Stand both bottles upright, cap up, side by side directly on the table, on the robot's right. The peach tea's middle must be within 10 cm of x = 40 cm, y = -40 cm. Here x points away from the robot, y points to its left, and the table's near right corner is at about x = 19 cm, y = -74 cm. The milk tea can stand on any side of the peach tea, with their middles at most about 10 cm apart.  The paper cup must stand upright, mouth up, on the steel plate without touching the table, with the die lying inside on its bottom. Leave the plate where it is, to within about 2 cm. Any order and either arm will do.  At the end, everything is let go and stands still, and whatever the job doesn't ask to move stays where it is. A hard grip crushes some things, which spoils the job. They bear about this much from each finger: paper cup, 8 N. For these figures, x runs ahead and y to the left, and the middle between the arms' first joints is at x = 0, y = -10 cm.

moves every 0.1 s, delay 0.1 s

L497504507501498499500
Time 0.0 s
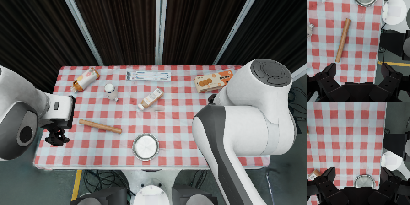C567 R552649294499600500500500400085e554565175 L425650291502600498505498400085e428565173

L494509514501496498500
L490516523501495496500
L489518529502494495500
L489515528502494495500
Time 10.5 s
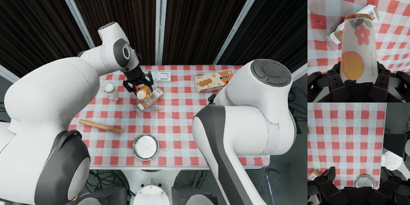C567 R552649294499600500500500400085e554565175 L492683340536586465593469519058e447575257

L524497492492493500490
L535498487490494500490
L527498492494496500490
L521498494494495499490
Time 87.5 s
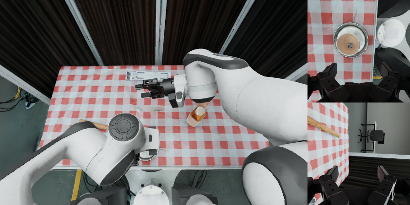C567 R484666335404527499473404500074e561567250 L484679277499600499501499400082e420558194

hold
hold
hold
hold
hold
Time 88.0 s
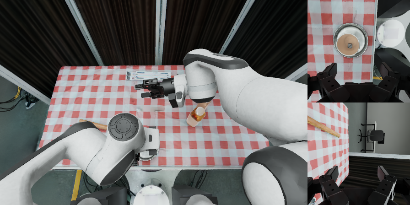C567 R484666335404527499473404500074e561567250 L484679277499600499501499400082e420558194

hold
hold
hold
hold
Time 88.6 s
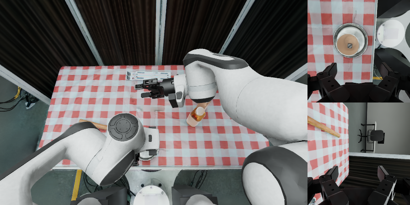C567 R484666335404527499473404500074e561567250 L484679277500600499501499400082e420558194

done
